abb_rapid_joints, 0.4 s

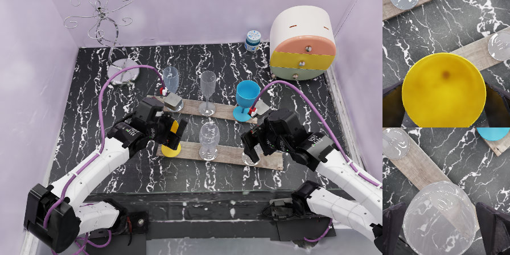R joints 34 47 39 -38 -1 0, 196 -171 139, 58 39 -72, 56 -83 0, 91. L joints -37 69 52 -29 -1 0, 260 116 145, 56 -40 -73, -58 -81 0, 91. Camera -174 47 962, 47 -1 -88, -8 -100 -3
T_ROB_R: MoveAbsJ [33.6,46.6,38.9,-37.5,-0.9,0.3], vmax, fine, tool0;
T_ROB_R: g_MoveTo 90.6;
T_ROB_L: MoveAbsJ [-36.5,69.4,51.9,-28.8,-0.7,0.0], vmax, fine, tool0;
T_ROB_L: g_MoveTo 91.0;

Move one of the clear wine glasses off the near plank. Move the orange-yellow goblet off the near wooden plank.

T_ROB_R: MoveAbsJ [33.6,46.6,38.8,-37.4,-0.8,0.3], vmax, fine, tool0;
T_ROB_R: g_MoveTo 55.9;
T_ROB_L: g_MoveTo 67.7;
